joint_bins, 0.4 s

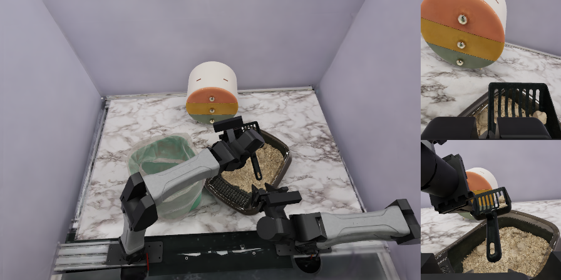R joints 89 42 27 -25 79 45, 164 -148 170, 98 13 -12, 11 -99 -11, 45. L joints -61 112 103 -39 -43 -55, 323 -84 191, 84 -9 -54, 7 -97 25, 0. Camera -115 25 925, 54 -1 -84, -5 -100 -1

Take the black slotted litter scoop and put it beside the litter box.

102 134 128 176 111 43 153 128 128 128 128 128 128 0
